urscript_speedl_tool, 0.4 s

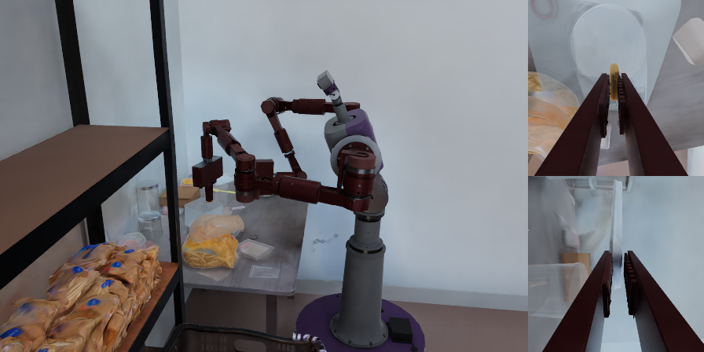R -117 733 1985, -99 -4 -16, 4 -100 1, 9. L -226 745 1777, 0 100 0, 44 0 90, 6. Base. Camera 900, 0 34 94, 100 0 0

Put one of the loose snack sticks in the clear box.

speedl(in_tool([0.000, 0.000, 0.000, 0.00, 0.00, 0.00]), a=5) # right
rq_move(255) # right
speedl(in_tool([0.002, 0.003, 0.193, 0.00, -0.01, -0.01]), a=5) # left
rq_move(239) # left
set_base([0.000, 0.000, 0.000])
